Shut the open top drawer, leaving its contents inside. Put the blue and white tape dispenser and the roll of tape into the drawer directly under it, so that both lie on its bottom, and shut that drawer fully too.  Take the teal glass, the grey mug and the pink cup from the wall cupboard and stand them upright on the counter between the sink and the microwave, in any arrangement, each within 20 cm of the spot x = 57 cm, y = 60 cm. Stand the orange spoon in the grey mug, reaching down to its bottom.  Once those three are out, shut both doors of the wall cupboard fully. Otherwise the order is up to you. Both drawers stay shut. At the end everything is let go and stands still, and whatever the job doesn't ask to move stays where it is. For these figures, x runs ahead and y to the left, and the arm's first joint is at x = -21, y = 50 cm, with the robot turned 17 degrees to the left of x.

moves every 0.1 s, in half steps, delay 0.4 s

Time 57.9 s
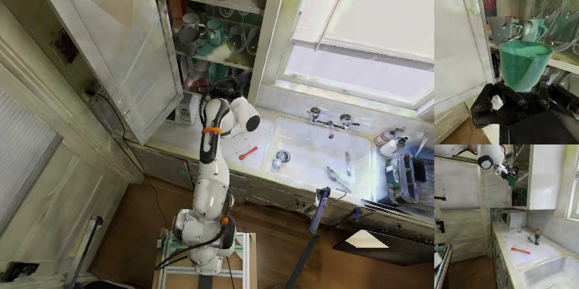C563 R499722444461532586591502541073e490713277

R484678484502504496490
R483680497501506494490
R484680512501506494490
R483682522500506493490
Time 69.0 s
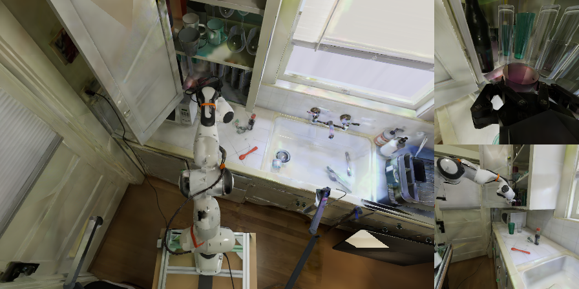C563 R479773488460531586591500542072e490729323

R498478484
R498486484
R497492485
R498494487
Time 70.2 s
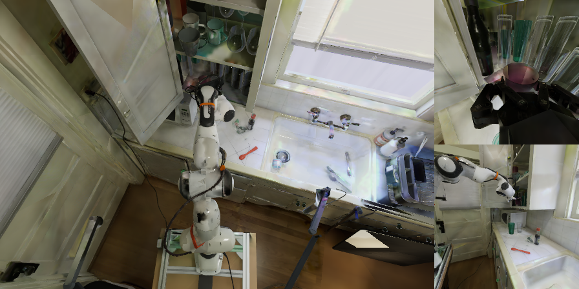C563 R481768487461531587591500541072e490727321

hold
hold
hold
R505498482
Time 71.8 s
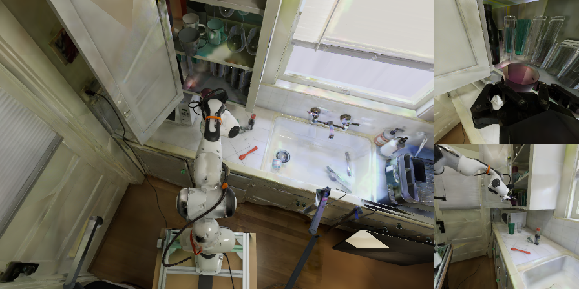C563 R487769459460532586591501542072e492717298

R576640493
R553648534505500497490
R536656565
R522660590505502497490
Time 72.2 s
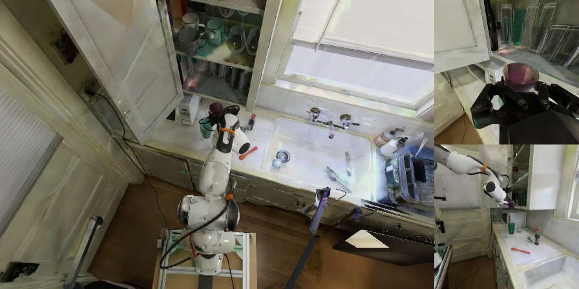C563 R499783446459532585590502543072e494715292

R519662607505502497490
R519664609507502495490
R522668607507504495490
R525672595507504495490
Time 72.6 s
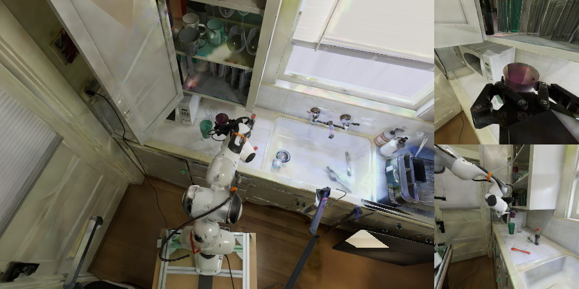C563 R506804445458532585590503543072e497718301

R527676584507504495490
R526662572507504495490
R525648563507504495490
R521616551507504495490
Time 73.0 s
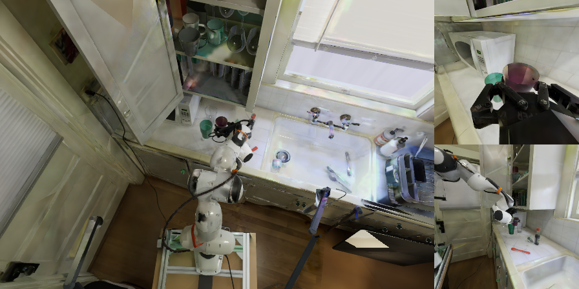C563 R506828455457532584590503544072e499728320

R516590540507506495490
R515562531508506497490
R511546526508506497490
R512528524508506497490
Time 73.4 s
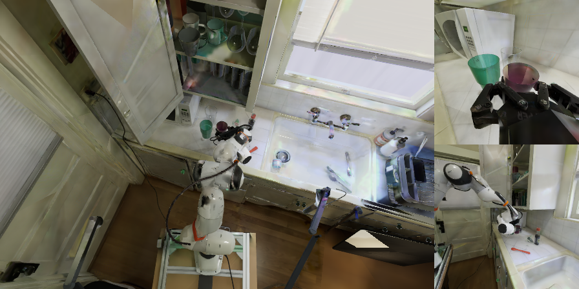C563 R508851461457533584589503545072e502741335

R512518524508506497490
R511512522508506497490
R511510522506504498490
R511512519505504497518
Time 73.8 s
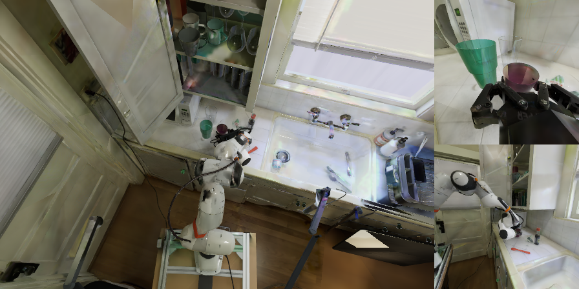C563 R508861462457533584589503545072e503748340

R511514519505504497518
R509514516505504497518
R505514511503504498510
R502510506
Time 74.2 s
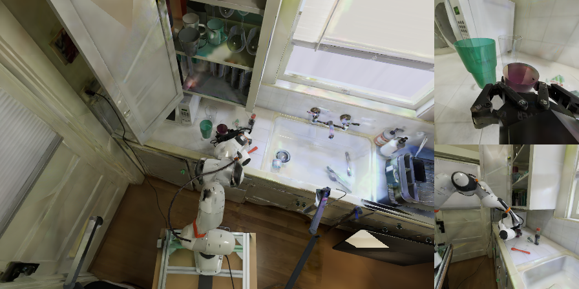C563 R508861462457532584590502544072e503748341

R501504502
hold
hold
hold
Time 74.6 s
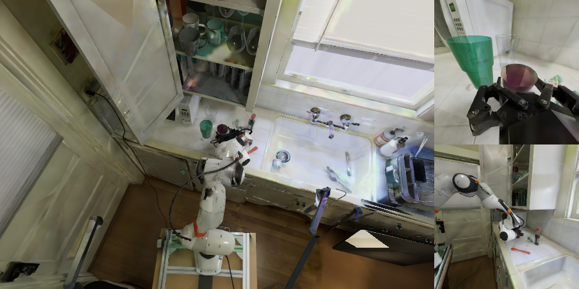C563 R509863464459531586590500543090e504750342

hold
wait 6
R499496498
R499496498
R498498497
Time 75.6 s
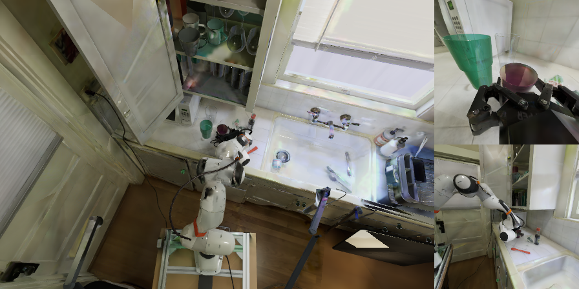C563 R509863465459530586590500543089e505751342

R498498497
R498500497
R496500498
hold
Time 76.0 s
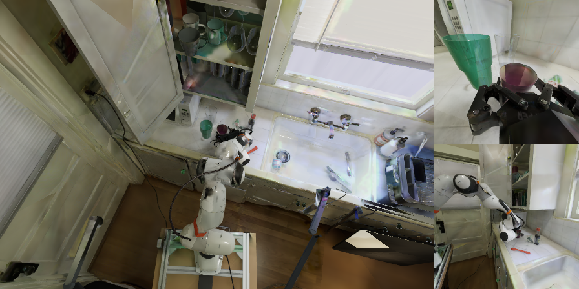C563 R510863465460531586591500542089e504751342

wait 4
R510496486
R520492473
R536480447
R546470426
R538430415
R521394412503492500500
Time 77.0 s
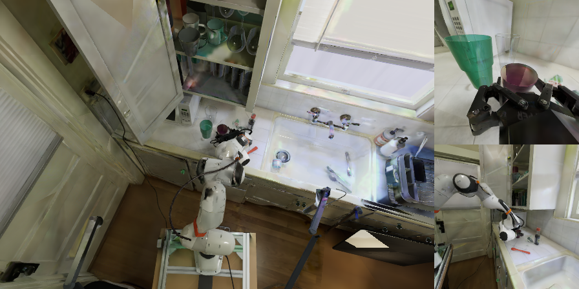C563 R509863464460531586591500542089e505750342

R496354422500490500489
R479328432500488500489
R469318439497490502486
R467320440496492501494
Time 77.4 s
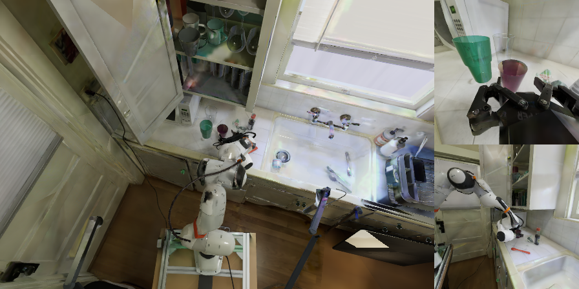C563 R516859456462533587592500540089e505744336

R467326440493492500489
R468330441493492500494
R470332443493492500489
R471334445493494500494
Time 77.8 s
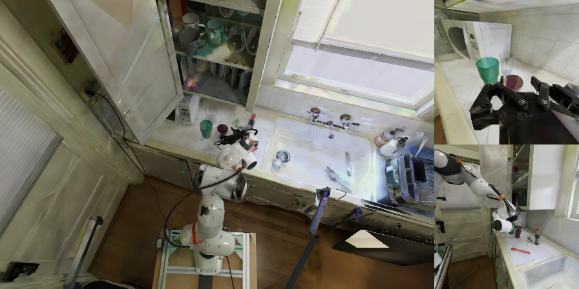C563 R515835448459532585590499543074e503729321

R472336446493494500489
R471338449493494500494
R472338454493494500488
R472338461492494499493
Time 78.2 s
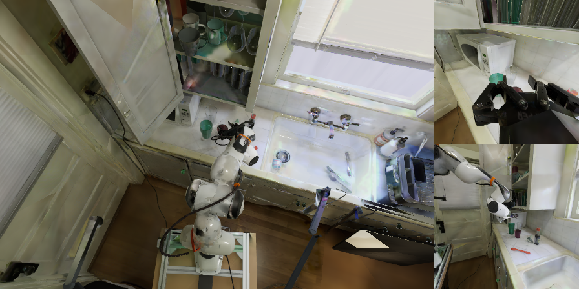C563 R511809442457534584589499546061e498718302

R473340472494496499489
R474338484494498499494
R476338505496500501492
R478338521
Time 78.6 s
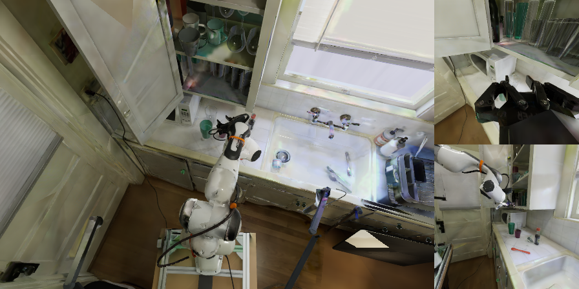C563 R507782435455536582587499549050e494714283

R482342540498500501494
R485344555
R486350571498502501495
R488354584498502504500
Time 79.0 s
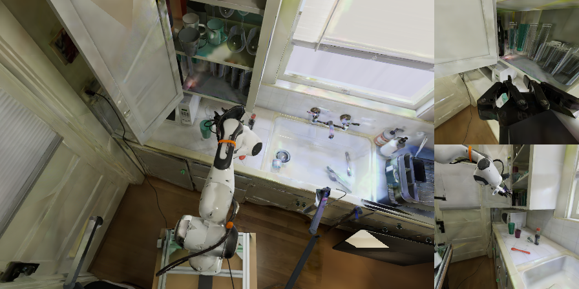C563 R502756432454536581587499550039e492713271

R491362605499502506500
R494368619501504504500
R495376636501504504500
R497380644501506504500
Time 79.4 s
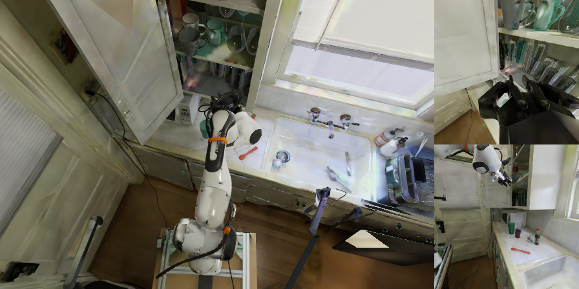C563 R497730435454533583587498549033e491713270

R501394644502506503500
R505404639503506505500
R508428619502506503500
R511446602502506503500
